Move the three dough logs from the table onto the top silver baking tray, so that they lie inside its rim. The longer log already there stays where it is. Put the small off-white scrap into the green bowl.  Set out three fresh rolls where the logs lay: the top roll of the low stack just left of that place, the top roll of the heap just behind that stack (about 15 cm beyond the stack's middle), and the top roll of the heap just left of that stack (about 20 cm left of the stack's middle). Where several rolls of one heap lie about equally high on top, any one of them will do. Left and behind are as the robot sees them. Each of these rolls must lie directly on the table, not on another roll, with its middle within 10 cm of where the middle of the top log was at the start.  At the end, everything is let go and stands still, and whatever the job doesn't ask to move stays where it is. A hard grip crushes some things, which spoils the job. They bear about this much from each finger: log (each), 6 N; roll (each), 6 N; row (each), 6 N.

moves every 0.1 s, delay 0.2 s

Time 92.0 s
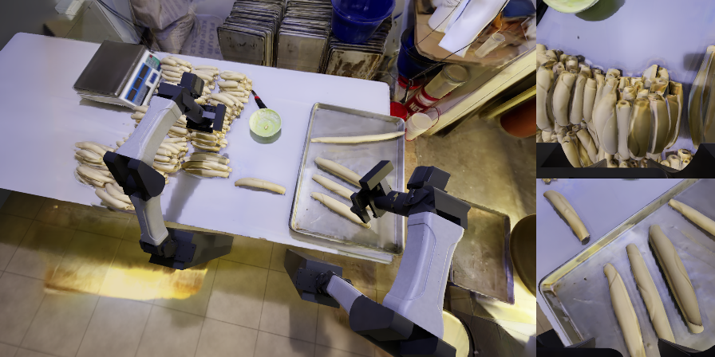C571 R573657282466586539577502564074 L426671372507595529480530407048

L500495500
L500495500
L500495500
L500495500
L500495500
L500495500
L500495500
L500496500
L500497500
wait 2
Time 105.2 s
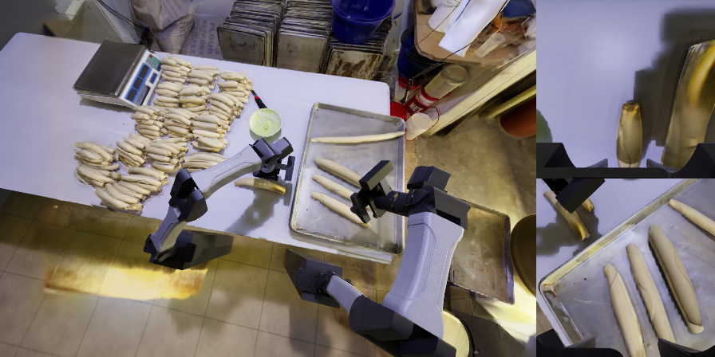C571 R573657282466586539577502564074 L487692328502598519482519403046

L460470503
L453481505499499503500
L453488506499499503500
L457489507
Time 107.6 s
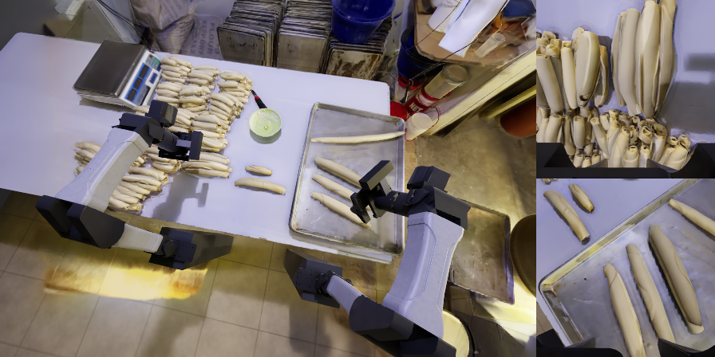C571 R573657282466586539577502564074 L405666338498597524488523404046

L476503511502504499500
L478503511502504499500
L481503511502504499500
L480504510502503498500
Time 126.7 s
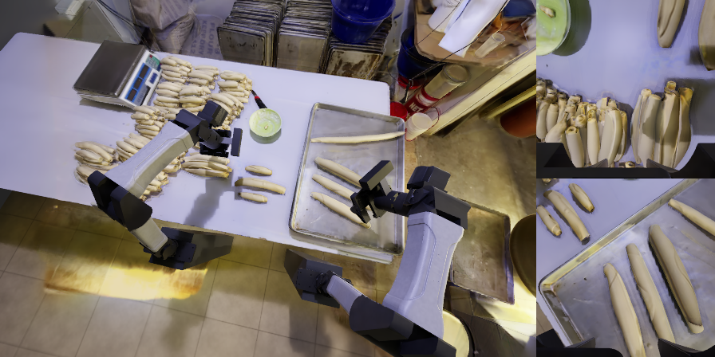C571 R573657282466586539577502564074 L440670345503596527488527404046

L491497515499502504500
L492497517499501503500
L492498514499500503500
L493498511499500503500
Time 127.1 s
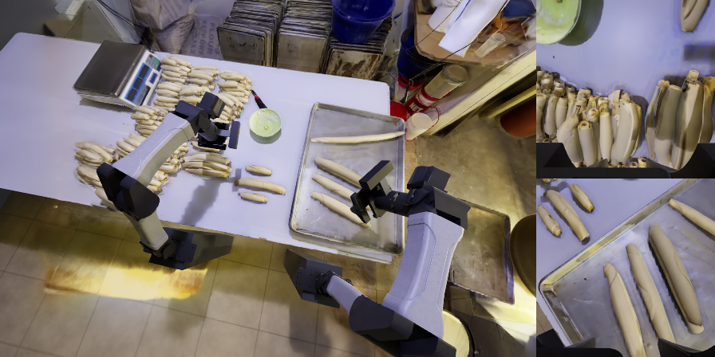C571 R573657282466586539577502564074 L437671353500596527486527405046

L494497508
L495497507
L495497506
L495497506
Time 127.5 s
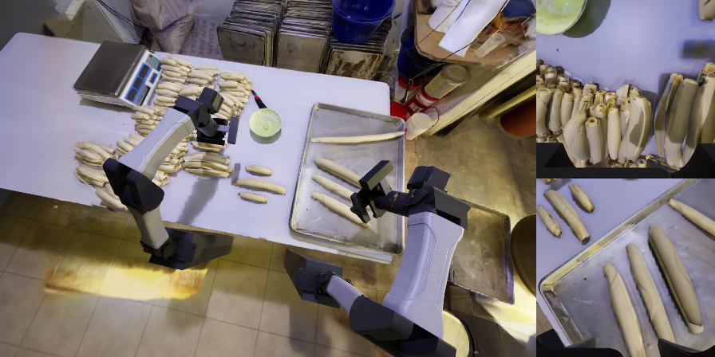C571 R573657282466586539577502564074 L435671357498596527486527405046

L496497506499500502500
L497497506
L498497503
L498497500
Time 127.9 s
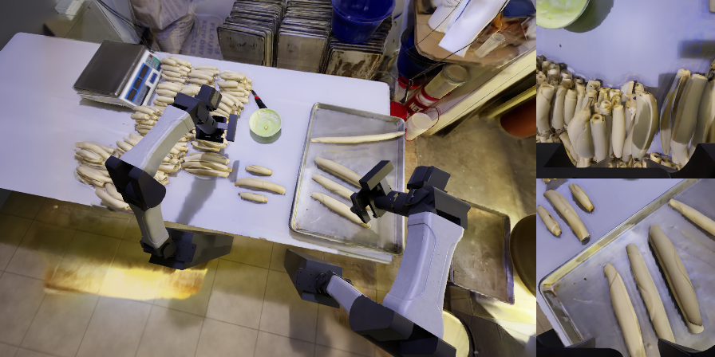C571 R573657282466586539577502564074 L433671360497596527486527405046

L498497498
L499497498
L500497499
L499497499
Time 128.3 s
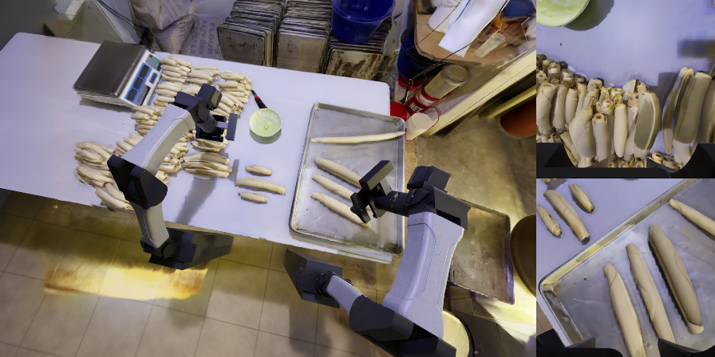C571 R573657282466586539577502564074 L433671361496596527486526405046

L500497499
hold
hold
hold
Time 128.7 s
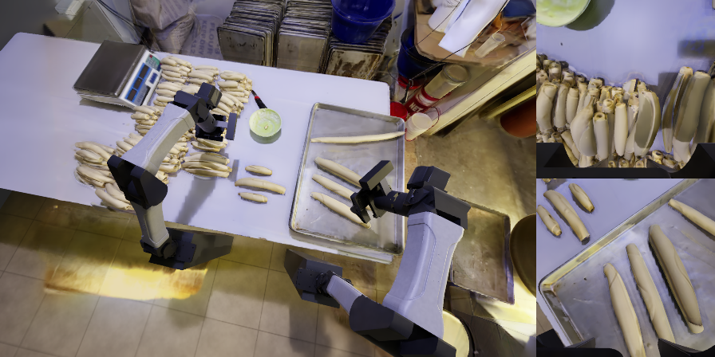C571 R573657282466586539577502564074 L433671361496596527486526405046

hold
hold
hold
hold
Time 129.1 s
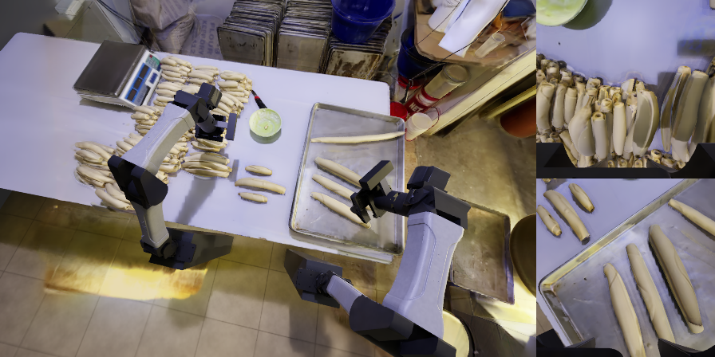C571 R573657282466586539577502564074 L433671360496596526486525404046

L501505499503502501511
L501510497505503501511
L501513496506504501505
L502503498509504499500
L506491504513504497500
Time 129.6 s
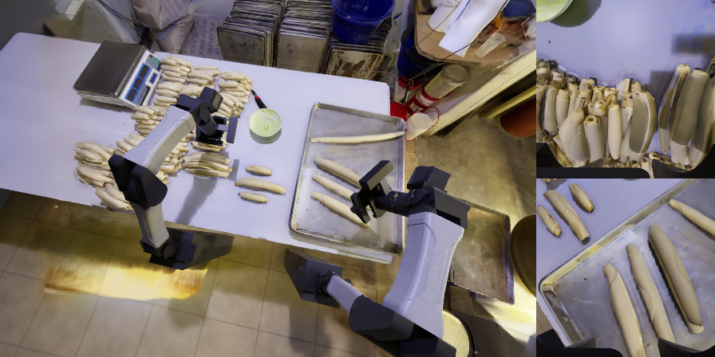C571 R573657282466586539577502564074 L431676359493597524484523404058

L508486506515504497500
L509488506514504497500
L508492505512504498500
L507493504510503498500
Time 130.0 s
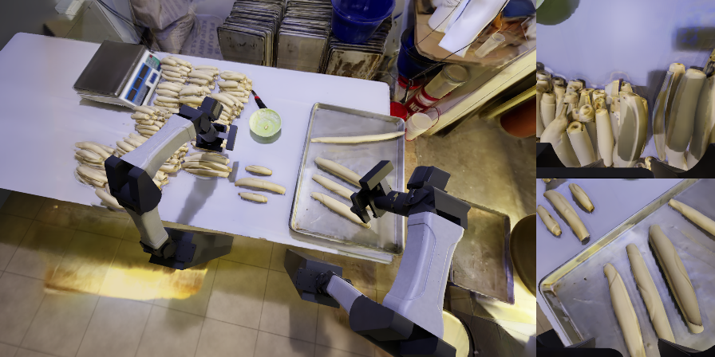C571 R573657282466586539577502564074 L431680357493596528481526405056

L505490504508502498500
L505487504507502497500
L505485503507501497500
L504485502506501497500
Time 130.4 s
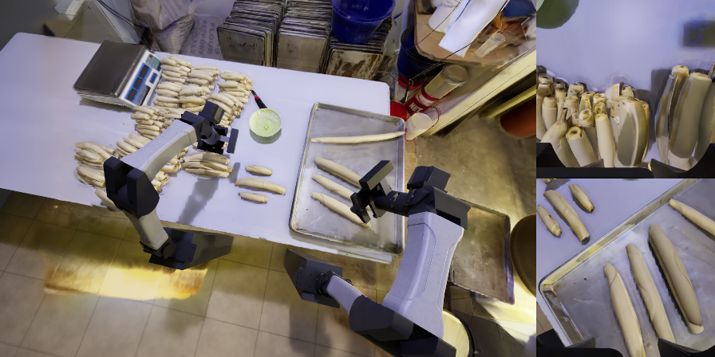C571 R573657282466586539577502564074 L431682357493594532479530407056

L503486500505501498500
L503488500504501498500
L503493500503501499500
hold
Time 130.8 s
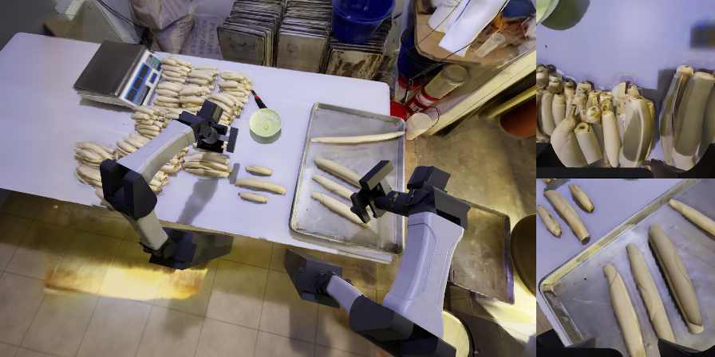C571 R573657282466586539577502564074 L432679358495593536479534408056

L500503499
L499503499
L499502500
L499502500
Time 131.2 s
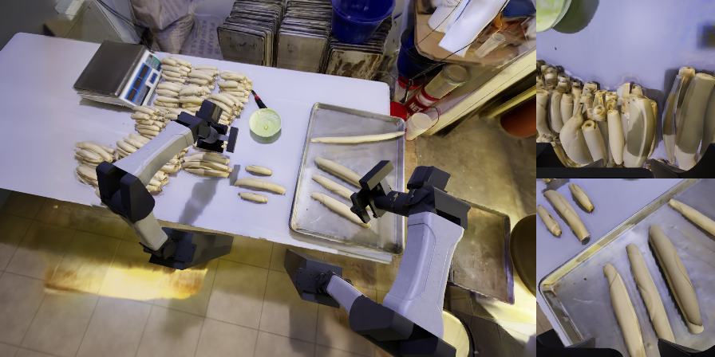C571 R573657282466586539577502564074 L433677358496592538479537409056

L499502500
L499502500
L499502500
L500502500
L500502500
L500502500
hold
L500502500
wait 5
L500509500498500501500
L499516499496500502500
L499515499496500502500
L499517499496500502500
L500514499496500501500
L500513499497500501500
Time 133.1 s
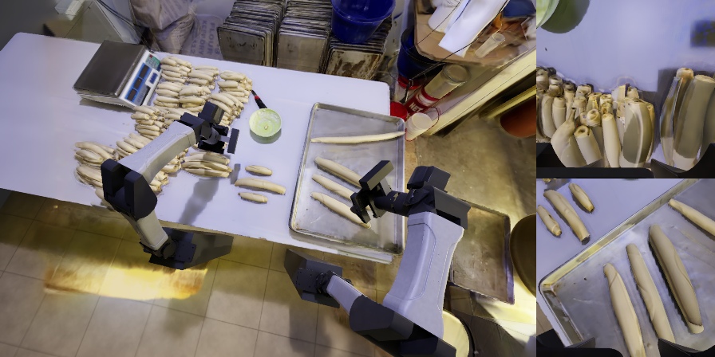C571 R573657282466586539577502564074 L433681358495593536478534408056

L500511499497500501500
L500510499
L500509499497500501500
L500511499497500501500
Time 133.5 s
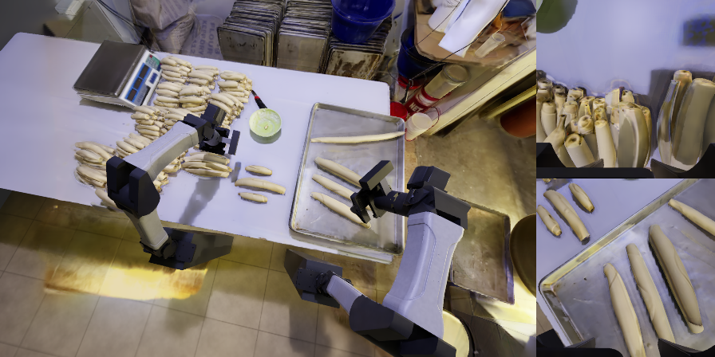C571 R573657282466586539577502564074 L432684358493594533478531408056

L500513499497500501500
L500511499
L500506499
L501504499
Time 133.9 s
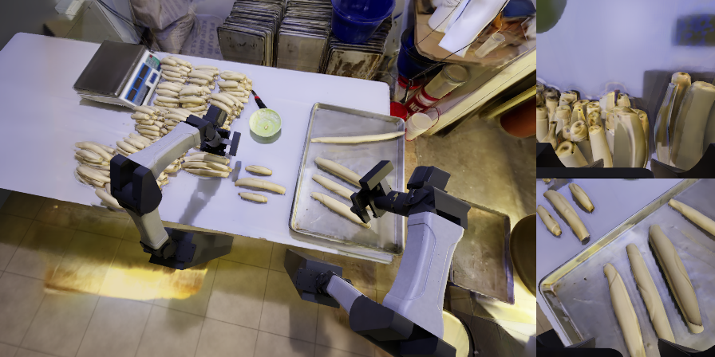C571 R573657282466586539577502564074 L432687357492595531477528407056

L500504499
L500504499
L500503500
L501503500
L501502500
L501503500
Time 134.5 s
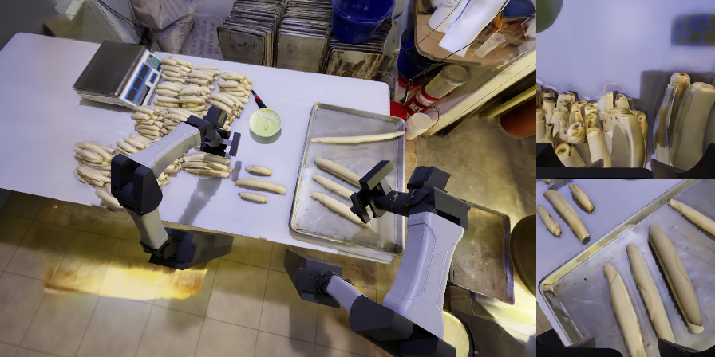C571 R573657282466586539577502564074 L432688357492595530477528407056

L500502500499500500495
L500502499499500500495
L500501499499500500495
L501500499499500500495
L501499499499500500495
L500499500499500500495
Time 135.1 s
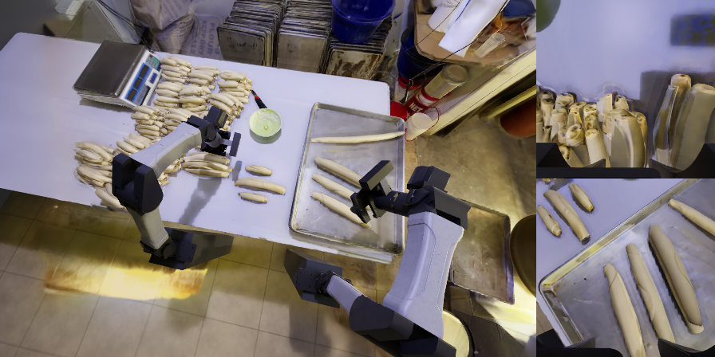C571 R573657282466586539577502564074 L432689357492595530477528407046

L500498500500500500495
L500498500500500500495
L500498499
L500498499500500500495
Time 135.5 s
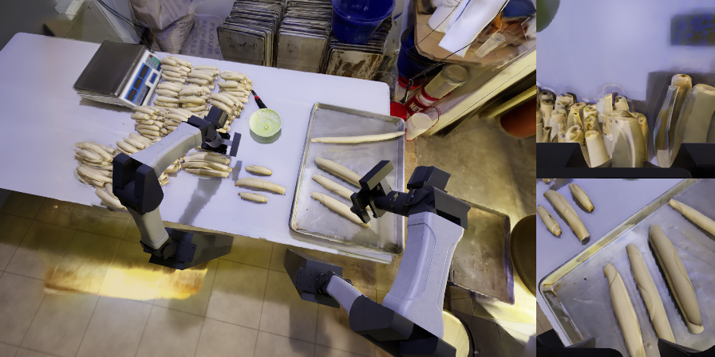C571 R573657282466586539577502564074 L432689357492595530477527407036

L500498500
L501498501
L501498501
L501498501
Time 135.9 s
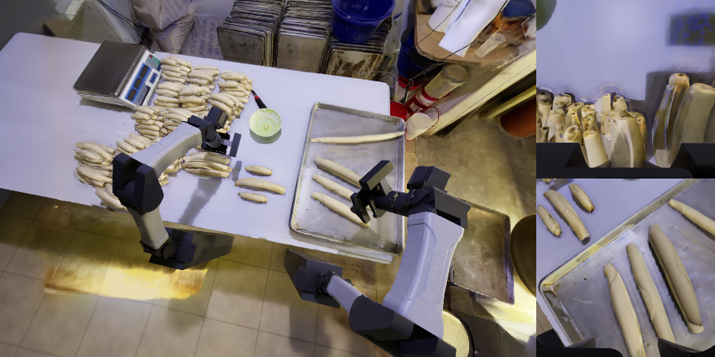C571 R573657282466586539577502564074 L432689357491595529477527406033

L500498501
L500498501
L501498501
L501498501
L500498501
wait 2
L501499500500500500495
L501499500500500499495
L500499500500500499495
L499500499500500500495
L500500499500500500495
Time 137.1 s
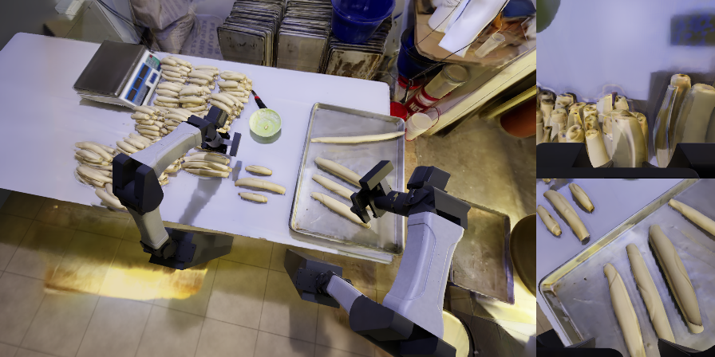C571 R573657282466586539577502564074 L432689357492595530477527407028

L500499499500500500495
L499499500500500500509
hold
L500488500503500499500
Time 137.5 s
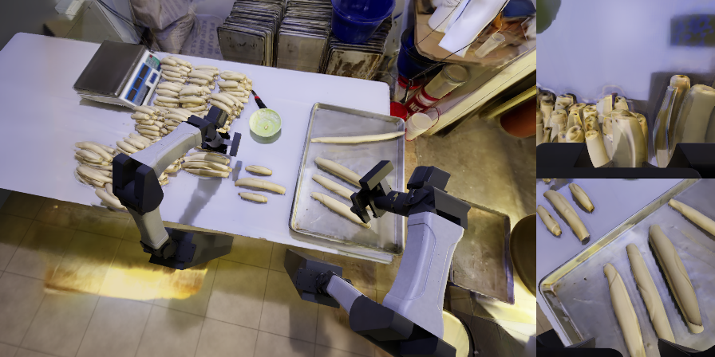C571 R573657282466586539577502564074 L433689357492595529477527407027

L500477501505500498500
L499468504506500496500
L497461506507500493500
L491468511500500490500
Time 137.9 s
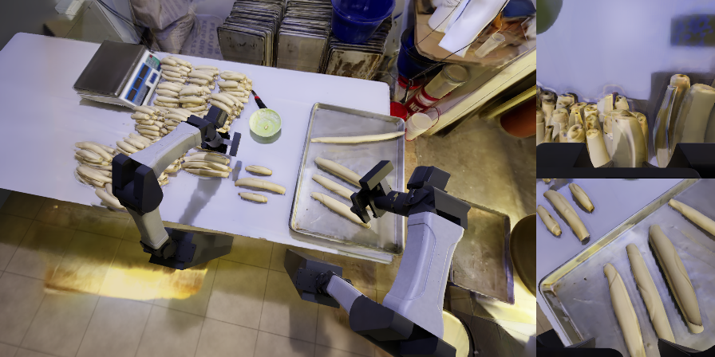C571 R573657282466586539577502564074 L433687357493595530477528407027

L486478515493500488500
L486487514492501490500
L488502508489502492500
L493517499485504493500
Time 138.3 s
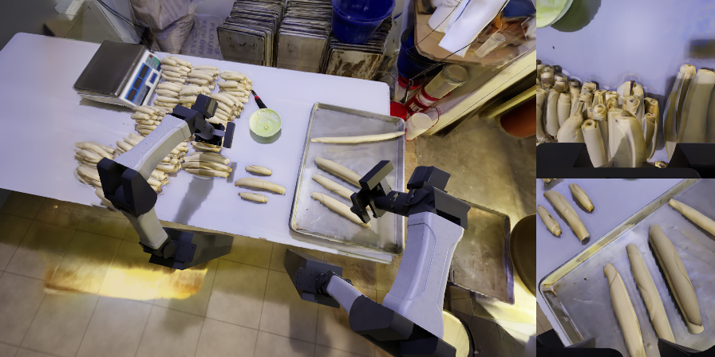C571 R573657282466586539577502564074 L430676362502594533482533407027

L496520498484505494500
L496514500486505494500
L495508500490503495500
L494506500492503495500
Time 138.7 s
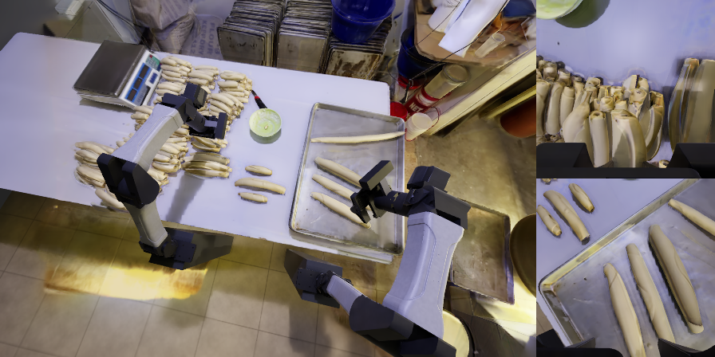C571 R573657282466586539577502564074 L427677364509597523483525405028

L495508500491503495500
L495510502491503495500
L494510503492502496500
L495510499493502498500
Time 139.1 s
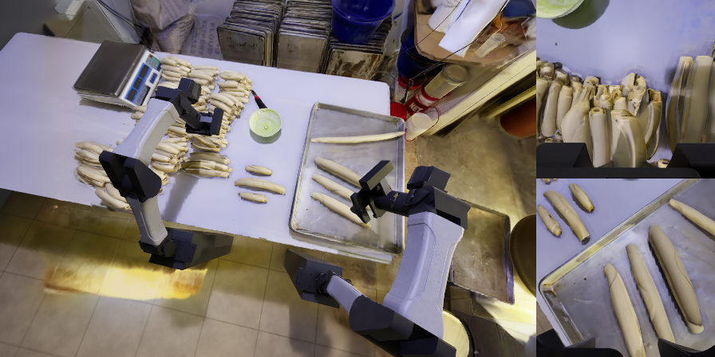C571 R573657282466586539577502564074 L426676365515597517483520403028

L498509497494502499500
L500508497496502499500
L500508499497501499500
L500508500
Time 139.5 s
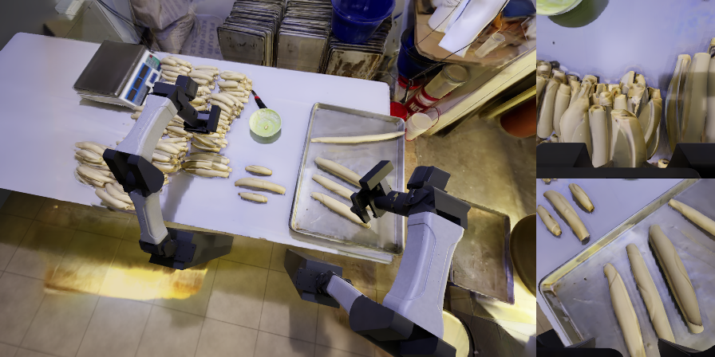C571 R573657282466586539577502564074 L424677366517598513483516403028

L499507500
L499505501
L498501502
L499498502
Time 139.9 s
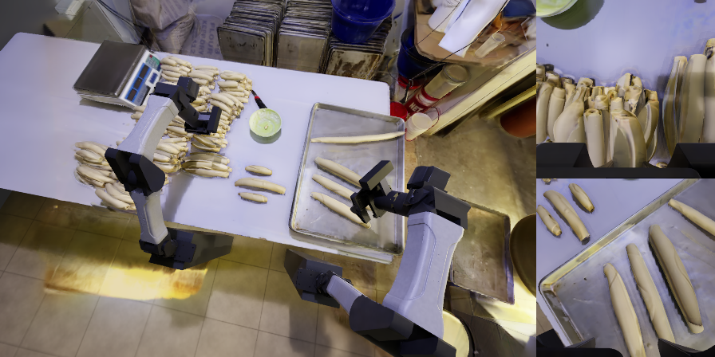C571 R573657282466586539577502564074 L425679365518598510482513402028

L500498502
hold
hold
hold
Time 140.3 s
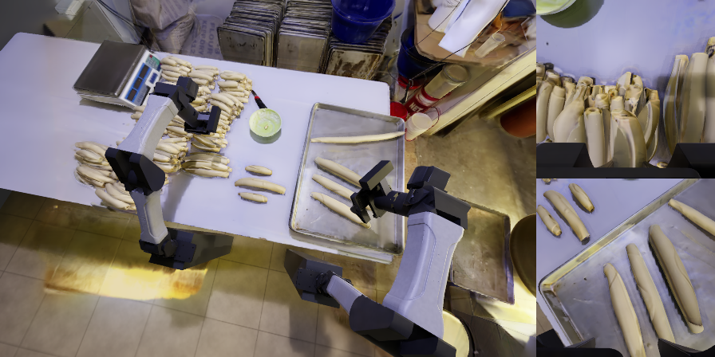C571 R573657282466586539577502564074 L424679365518598510482513402028

L500503500
L500506500499500501500
L500509500
L500512499498500501500
L500513499497500501500
L500515499497500501500
L500513499
L500511499498500501500
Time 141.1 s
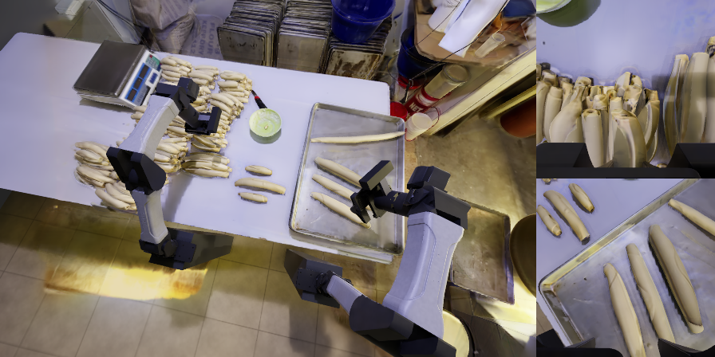C571 R573657282466586539577502564074 L424681365518598508482512402028

L500510499498500501500
L500512499
L500515499497500501500
L500515499497500501500
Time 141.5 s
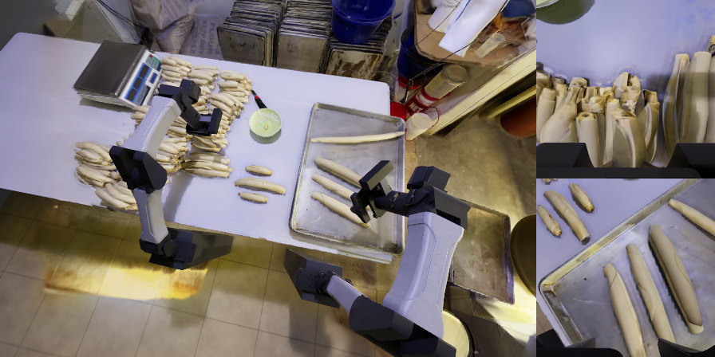C571 R573657282466586539577502564074 L424683365517598507482510402028

L500515499497500501500
L500511499
L500507499
L500503500
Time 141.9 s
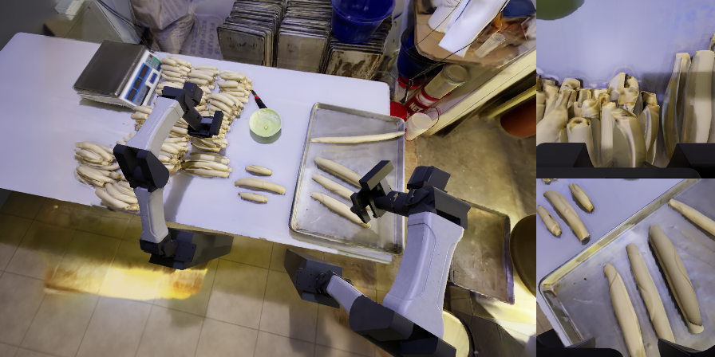C571 R573657282466586539577502564074 L424687365516599503482506402028

L500503500
L500503500
L500503500
L500503500
L500503500
L500503499
L500502499
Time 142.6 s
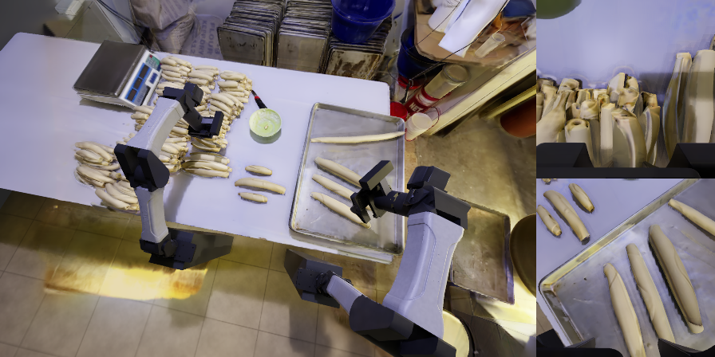C571 R573657282466586539577502564074 L424688365516599503482506402028

hold
L500500500
L500500500
hold
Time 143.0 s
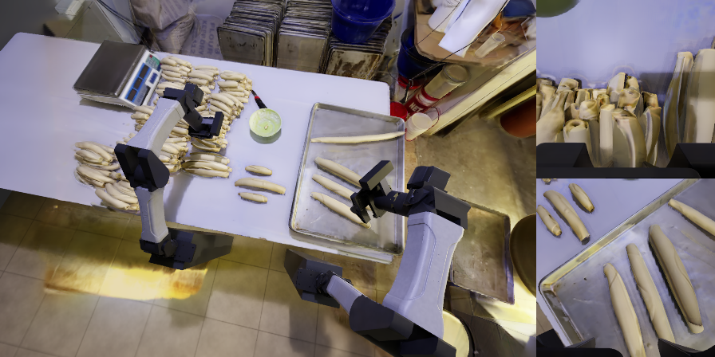C571 R573657282466586539577502564074 L424688365516599503482506402028

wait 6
L500500500500500500514
L500500500500500500508
hold
L500500500500500500495
L500500500500500500505
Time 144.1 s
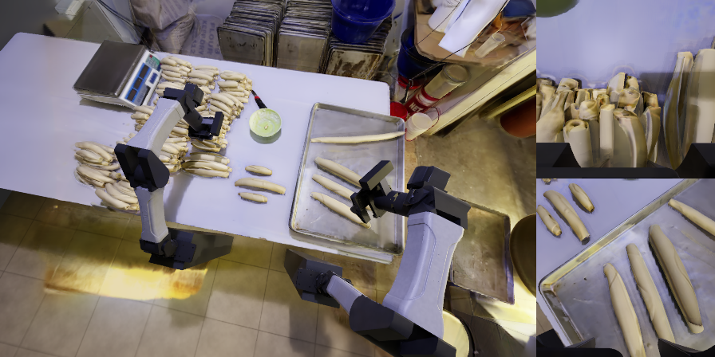C571 R573657282466586539577502564074 L424688365516599503482506402036

hold
hold
hold
L500489501503500499500
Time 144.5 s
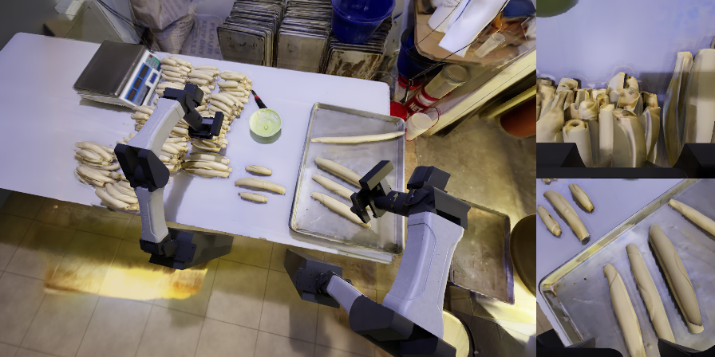C571 R573657282466586539577502564074 L424688365516599503482506402035

L500478501505500499500
L500465502508500498500
L501453502512500497500
L500442498514500497500
L500438493515500498500
L500449482511499501539
L500464473507499504539
L500479477504498505527
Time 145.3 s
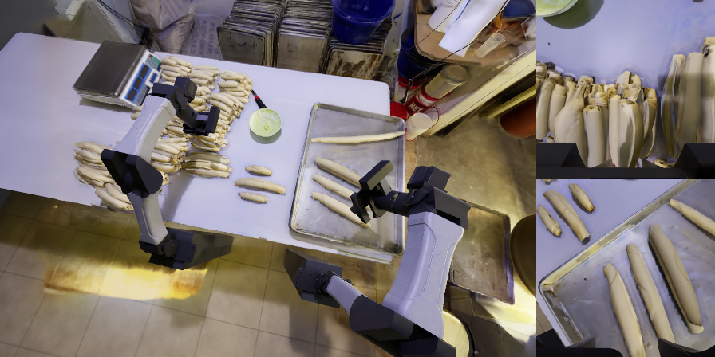C571 R573657282466586539577502564074 L424675364518597513482516403042

L500484478503498505505
L498484481504497505500
L496482479504497505500
L496480484505497504500
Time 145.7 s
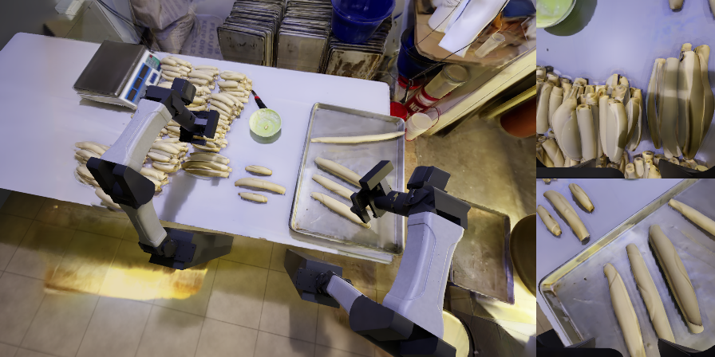C571 R573657282466586539577502564074 L425671356515598513481516403075

L498480487506497503500
L497483488505497503500
L497485488504497503500
L498485489505497503500
